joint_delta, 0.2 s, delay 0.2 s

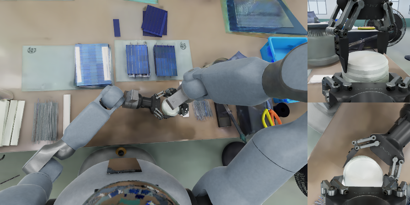R joints -103 -71 36 121 43 -2 -21, 335 -233 89, 0 0 -100, 83 56 0, 86. L joints 44 -80 13 -82 -6 4 56, 332 -251 55, -10 -97 -22, -99 10 -1, 90. Camera 137 11 934, 24 -18 -96, -4 -98 17

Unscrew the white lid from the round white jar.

R502489493498200628528490 L501500499501502501501487
